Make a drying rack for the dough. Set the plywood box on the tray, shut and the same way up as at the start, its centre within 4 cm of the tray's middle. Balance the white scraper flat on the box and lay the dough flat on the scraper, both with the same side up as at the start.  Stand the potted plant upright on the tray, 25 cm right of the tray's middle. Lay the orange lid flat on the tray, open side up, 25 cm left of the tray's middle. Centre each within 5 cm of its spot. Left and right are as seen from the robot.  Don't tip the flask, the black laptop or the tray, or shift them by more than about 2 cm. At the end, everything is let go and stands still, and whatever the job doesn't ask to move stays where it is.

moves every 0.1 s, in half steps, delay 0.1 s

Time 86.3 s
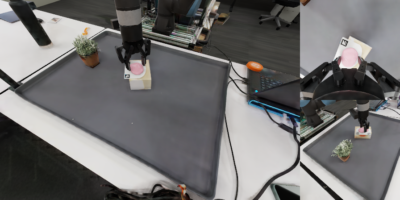C554 R485581357507599489587500550066

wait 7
R498486501
R498474501
R499470502
R497464503500500500513
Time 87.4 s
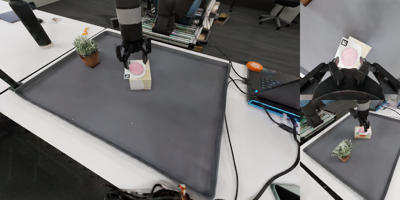C554 R485580357507599489587500550072

R497460505500500500513
R497462505500500500513
R499472502500500500513
R499480502
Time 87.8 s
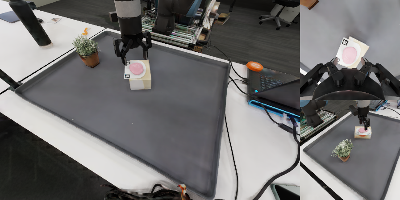C554 R485575357507599489587500550081

R500490500
R500494500
hold
hold
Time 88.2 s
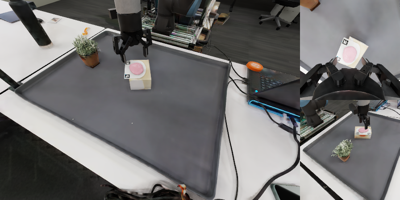C554 R485573357506599489587500550085

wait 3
R504502499501502502500
R517504495501502504500
R538508489500504508500
R568512483499506513500
R597516476499510517500
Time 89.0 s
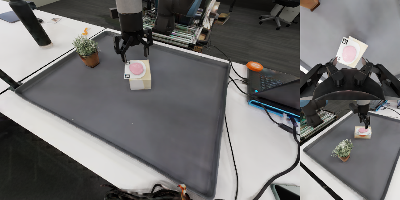C554 R486573357505599489587501549085

R627518472496514522500
R654518470491516527500
R678518474485520529500
R698514481480522531500
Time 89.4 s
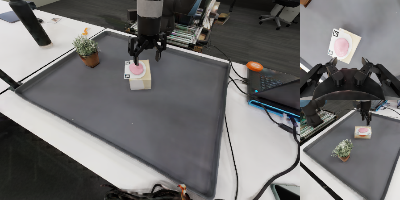C554 R499574353495599488589510544085

R718510490473524531500
R731504500467526528500
R741498514457526525500
R748492529451528518500
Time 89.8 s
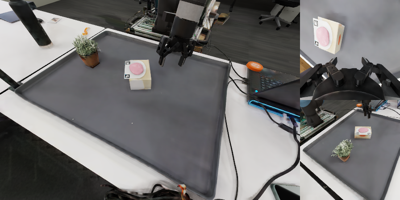C554 R520575351483597481591523535085

R749486547445528512500
R745480565441526504500
R737474580439526499500
R725470594437524491500
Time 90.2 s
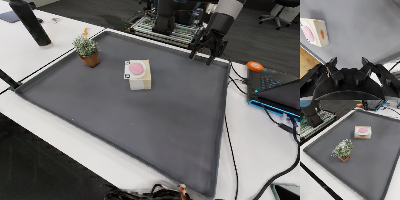C554 R549573354472589464592536517085

R706466603439522484500
R687466609442518479500
R665466611445516476500
R641470605452512476500
